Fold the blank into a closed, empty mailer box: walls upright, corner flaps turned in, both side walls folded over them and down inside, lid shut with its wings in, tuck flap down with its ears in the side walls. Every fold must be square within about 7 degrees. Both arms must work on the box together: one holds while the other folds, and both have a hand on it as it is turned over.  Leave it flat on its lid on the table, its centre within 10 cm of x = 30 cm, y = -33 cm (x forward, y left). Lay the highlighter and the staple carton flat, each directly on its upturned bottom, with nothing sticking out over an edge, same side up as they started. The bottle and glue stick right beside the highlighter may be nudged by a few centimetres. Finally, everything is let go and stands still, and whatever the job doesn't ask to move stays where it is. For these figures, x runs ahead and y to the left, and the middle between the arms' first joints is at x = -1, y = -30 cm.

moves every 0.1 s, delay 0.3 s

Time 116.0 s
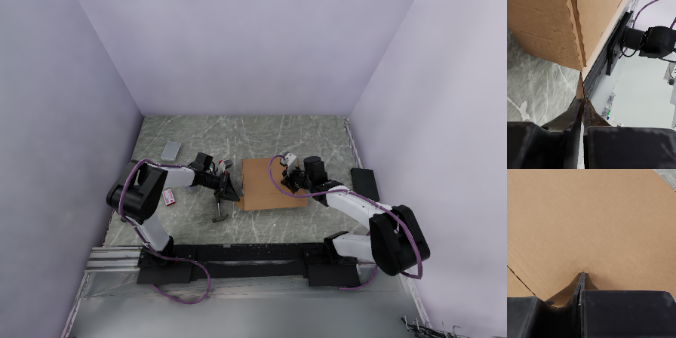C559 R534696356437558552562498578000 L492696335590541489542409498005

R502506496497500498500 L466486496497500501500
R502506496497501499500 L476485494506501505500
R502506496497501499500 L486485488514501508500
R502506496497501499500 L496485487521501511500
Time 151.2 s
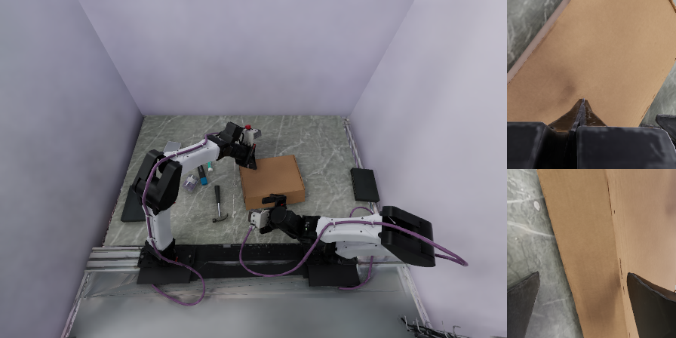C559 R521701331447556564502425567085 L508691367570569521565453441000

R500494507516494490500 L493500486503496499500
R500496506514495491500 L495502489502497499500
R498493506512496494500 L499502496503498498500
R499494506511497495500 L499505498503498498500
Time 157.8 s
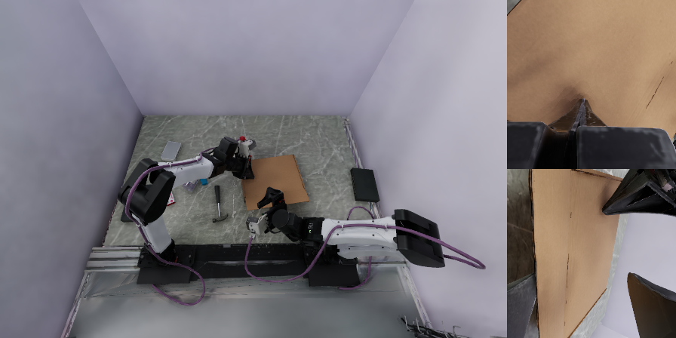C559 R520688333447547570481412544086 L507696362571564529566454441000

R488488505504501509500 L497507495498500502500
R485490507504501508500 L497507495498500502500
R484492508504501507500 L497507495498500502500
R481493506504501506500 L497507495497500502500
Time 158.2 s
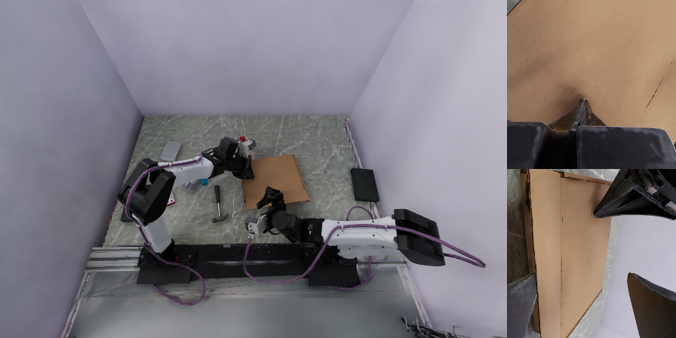C559 R518685333444541572486410541086 L507696362571564529566454441000

R480492504503501505500 L497507495497500502500
R478493502503500504500 L497507495498500502500
R478494500502500504500 L497507495498500502500
R480498498502500503500 L497507495497500502500
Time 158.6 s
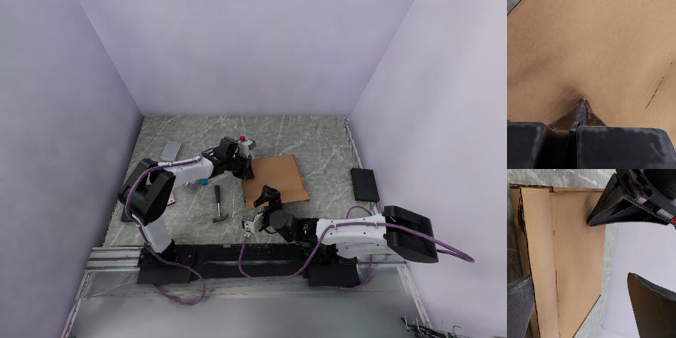C559 R513685334444539573489409540086 L507696362571564529566454441000

R482502497501500503500 L497507495498500502500
R486505496501501503500 L497507495498500502500
R490507497501501503500 L497507495498500502500
R492507497501501503500 L497507495498500502500
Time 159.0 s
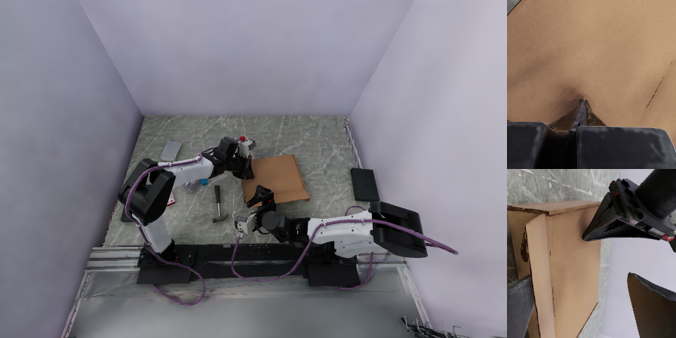C559 R507685333443537573489408538086 L507696362571564529566454441000

R492507497501501504500 L497507495497500502500
R491508496501501503500 L496498495497500502500
R490509495500501503500 L495489494497500502500
R488508495 L491483490497500502500
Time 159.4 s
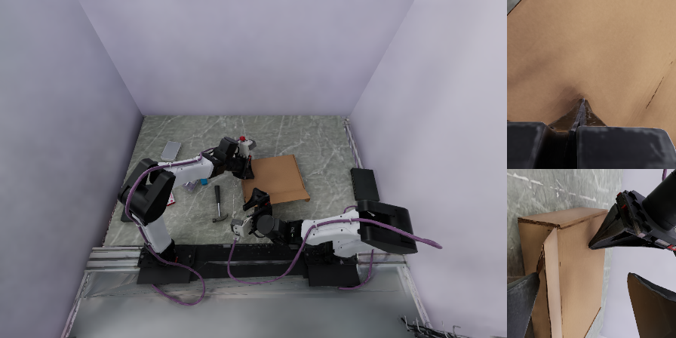C559 R505687332443537573489408538086 L507696362571564529566454441000

R486506496500501504500 L486477486497499501500
R486503498501501504500 L478477477498497498500
R488503498501501503500 L472475472500495494500
R492501500501501503500 L480475480502495493500
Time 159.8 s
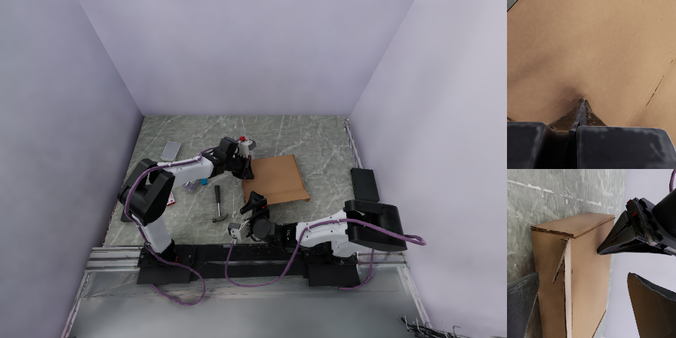C559 R502691330443537573489408538086 L505696360569567527567453442000

R492500500 L480473484503494490500
R492500500 L481473487503493488500
R494501500 L484475491504494489500
R496501500 L484471488504494487500
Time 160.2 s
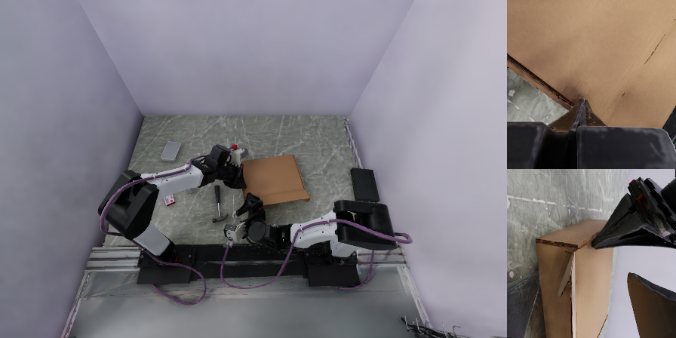C559 R499692329443537573490408538086 L498695349568568526569452446000

R498501501 L487466489506494485500
R499502501 L489470492506495487500
R506500499 L491473490506496487500
R514499497 L495476491507497487500
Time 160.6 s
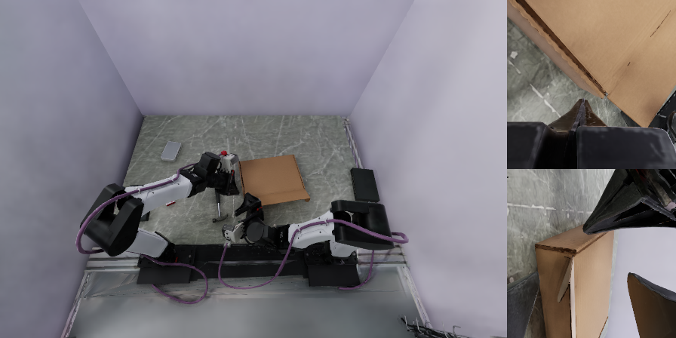C559 R498692329443536574491408538086 L490696342568567528571449452000

R523497492 L496489486505498489500
R529496489 L499492488506499490500
R529495488 L506490495507500490500
R523500492 L509485502508500490500
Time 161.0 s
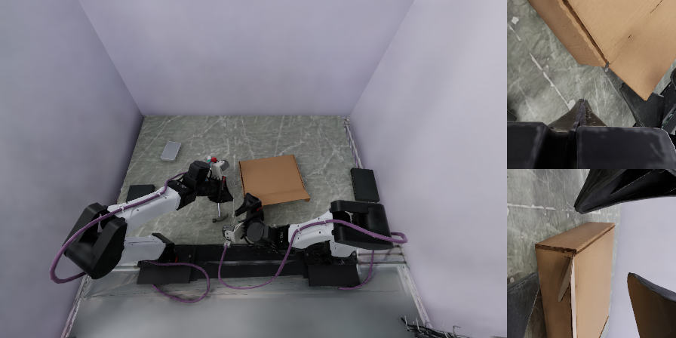C559 R499692328442535574492408538086 L484696334569565532571445456000

R523505494499502495500 L511483504509500491500
R522508495499502494500 L511480507510500491500
R523508494499501494500 L511481507510500491500
R522508495500501495500 L509483508509499492500
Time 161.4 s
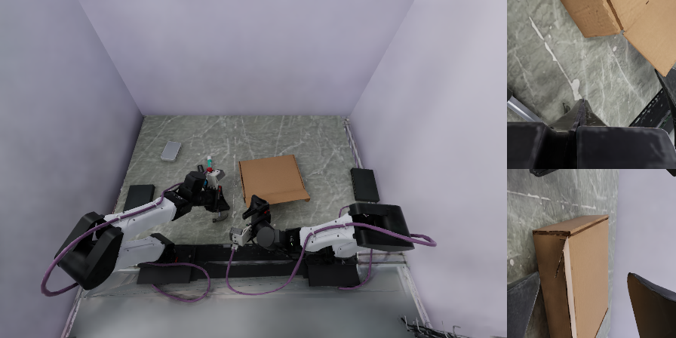C559 R504687325440532574496407537086 L482701328570565531571443458000

R521508496500501495500 L509483508509499492500
R520508496500501495500 L509482508509499492500
R520507496500501495500 L509482509509499492500
R519507497500501495500 L509481510509499492500
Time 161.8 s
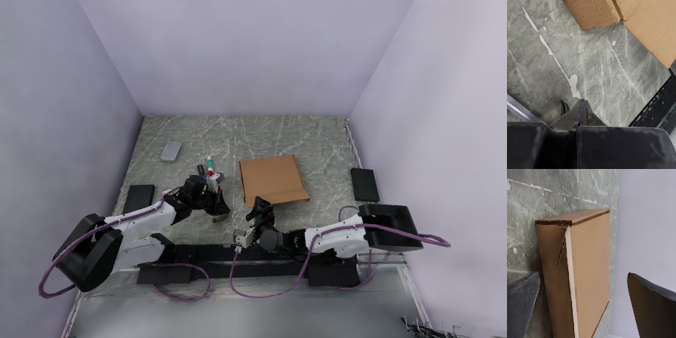C559 R507687323441533574496408538086 L482703326571564531570443457000

R516509498500501495500 L510479512508500492500
R514510500500501494500 L510478513508500492500
R512511501500500494500 L510476514508500492500
R511510501501500495500 L510477513508500493500
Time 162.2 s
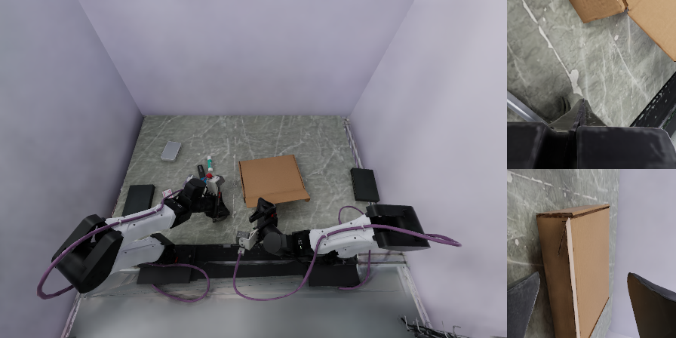C559 R509686322441533574497408538086 L482705324571563531570443457000

R510509501501500495500 L510477513508500493500
R510508501501500496500 L510477513508500493500
R507505501501500497500 L509479512507500493500
R505503501 L508482510506500494500
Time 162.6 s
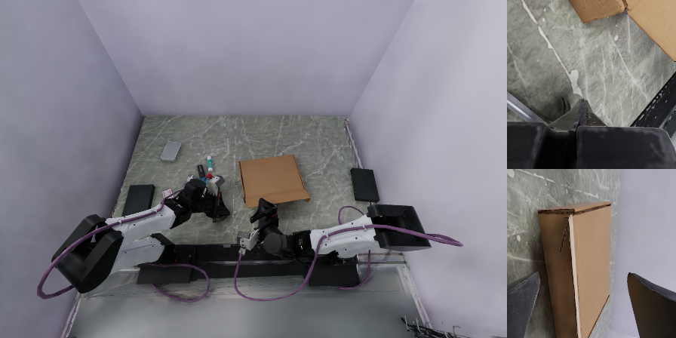C559 R511687322442534574495408538086 L482705324571563532570443457000

R503501501 L506487507504500496500
L505491504502501498500
L503494502
L501498500
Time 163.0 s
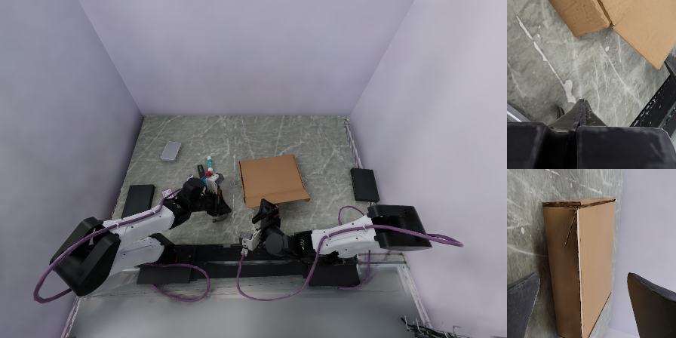C559 R512689322442535574494408538086 L483701327573558535568442454000

L499502498
L498503497
L498504497
L498504497
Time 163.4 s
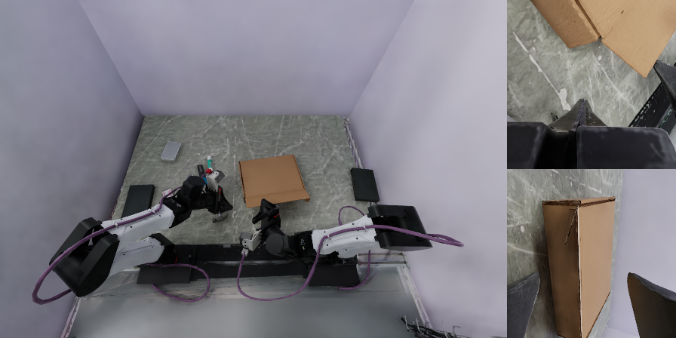C559 R513689322442535574493408538086 L485698328575555537566442453000

L498504497
L498504498
L498503498
L498503498
L499503498
L499502499
hold
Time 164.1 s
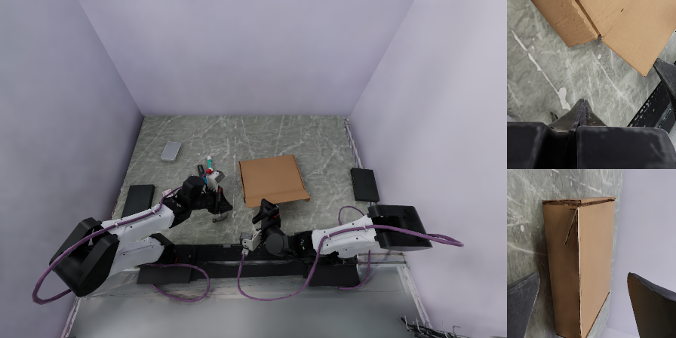C559 R513689322442535574492408538086 L485698328575556536566442453000

hold
R501500500498500500460
R503500501497500499460
R504500501496500499460
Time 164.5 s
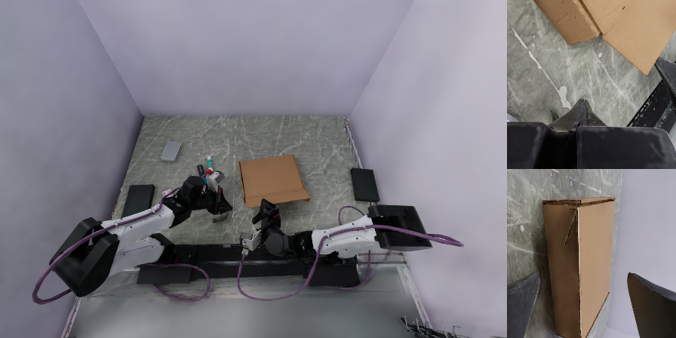C559 R513689322442535574492408538086 L485699328575556536566442453000

R503500501496500500464
R502502501495500500469
R500503501494500500482
R498506507494499501500
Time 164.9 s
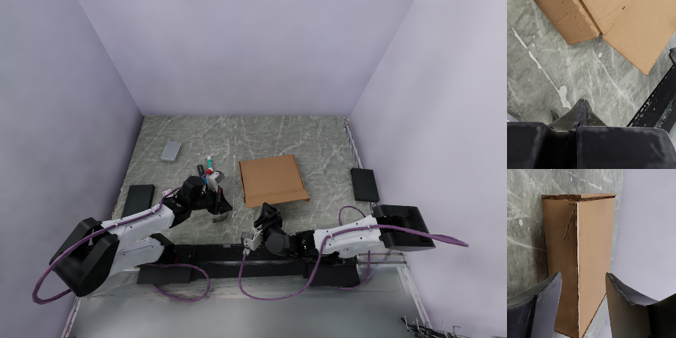C559 R514688322444536574491408538037 L485699328575556536566442453000

R494508512495499502500
R490509517496498503500
R487511517497497503500
R482511514498495502500
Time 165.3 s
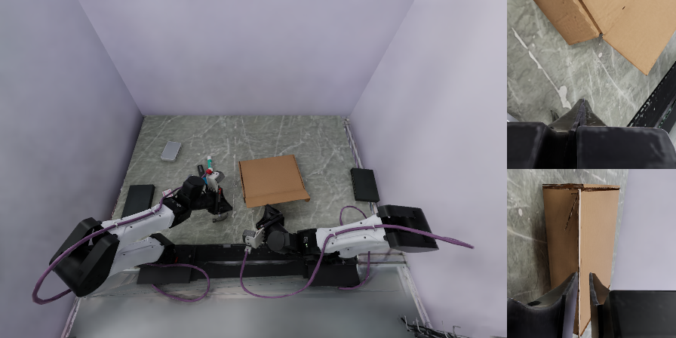C559 R517689324446539575490409540012 L485699328575556536566442453000

R477508512498495503500
R478503506499494504500
R476498503499495506500
R473492501500495507500
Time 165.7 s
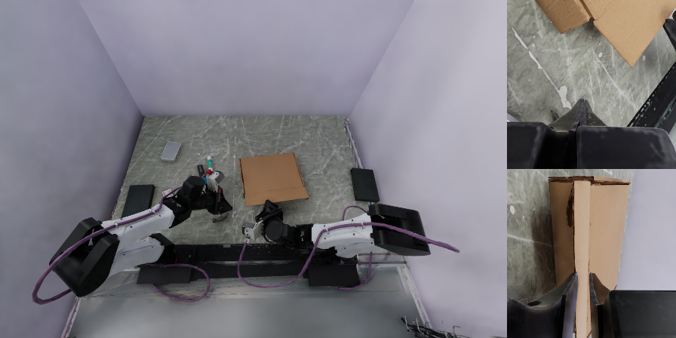C559 R517693330449542575489410542012 L485699328575556536566442453000

R475492500499496507500
R475492500499497506500
R475492499499497506500
R476493499499497506500
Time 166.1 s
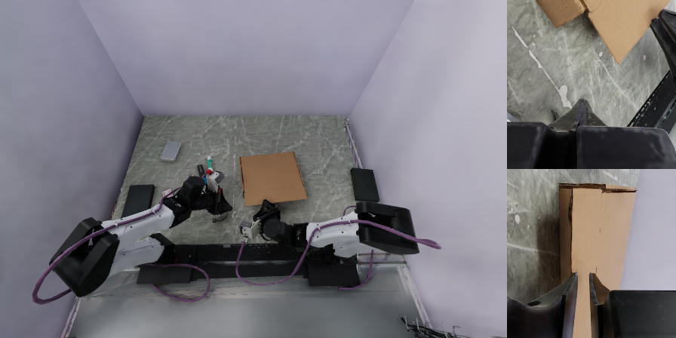C559 R514696331448543574487410542012 L484699327575557535566442453000

R477494498499497506500
R477493498499497506500
R477493497499497506500
R479492498499498506500
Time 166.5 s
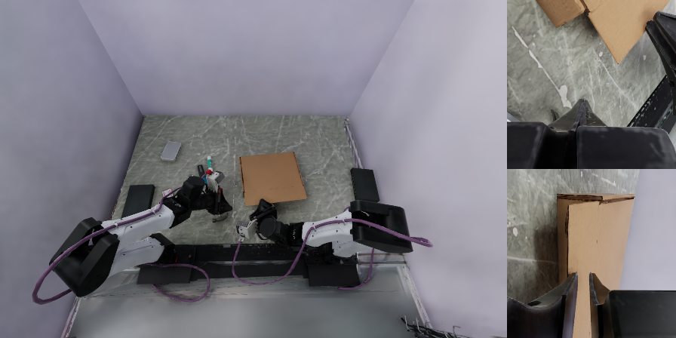C559 R512696332448542574487410542012 L484699327575557535566442453000

R482493498499498506500
R485494498499498506500
R486494499499498506500
R487494499499498505500
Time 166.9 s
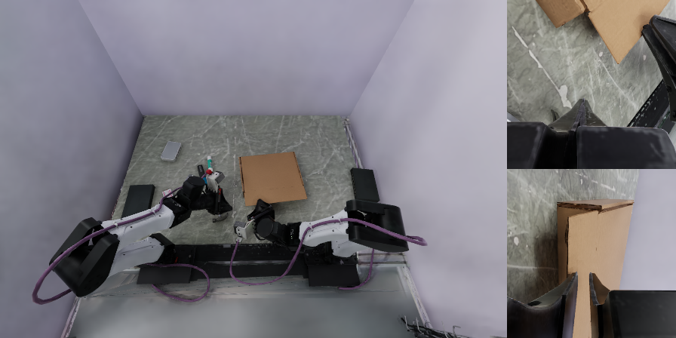C559 R509695331447542574487410542012 L484699327575557535566442453000

R487494498499498505500
R488495498499498505500
R490497498499498504500
R494499498499499503500
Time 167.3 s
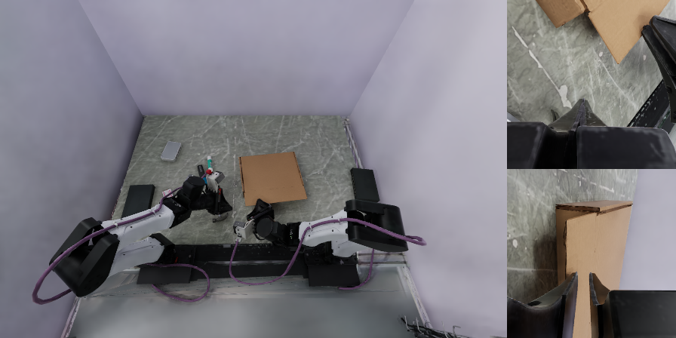C559 R508695331447542574488410542012 L484699327575557535566442453000

R497500499
hold
hold
hold
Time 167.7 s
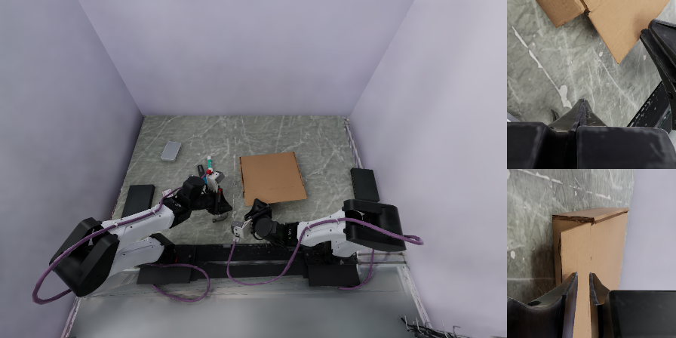C559 R506694331444540573491410542012 L484699327575557535566442453000

hold
R504498495500500499514 L500485500
R508496490500500499514 L499470500
R510495488500500499511 L499461500
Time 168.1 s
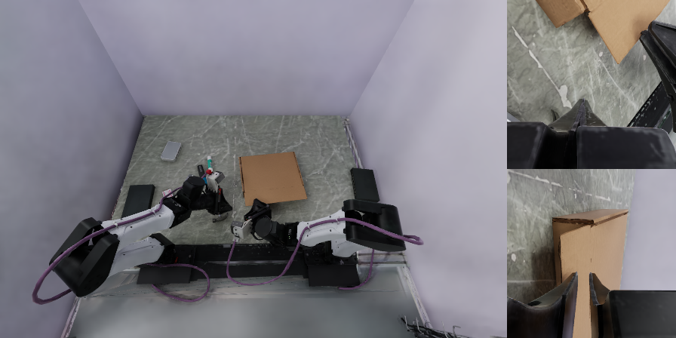C559 R505694331444540573491410543012 L484699327575557535566442453000

R516493487 L505456512
R523495488501504498500 L508464519500501502500
R529504492503505496500 L513482528498502505500
R533512498506506495500 L516492535499503506500
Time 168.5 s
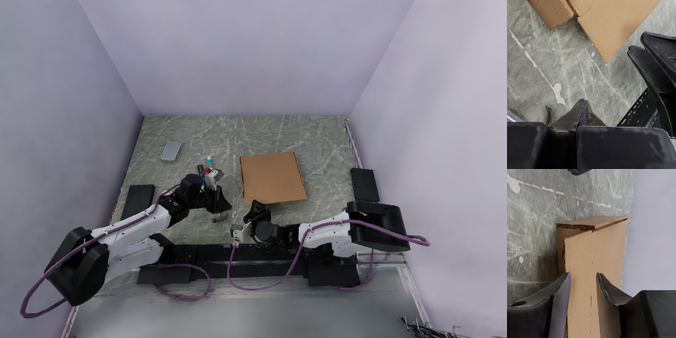C559 R504691327440539570493410544026 L485690328575554537565442451000

R532516504507507495500 L515497531500503505500
R528515506508507497500 L516497533501503505500
R523511507509507499500 L518492537503504504500
R520507507509506500500 L517491536503503503500
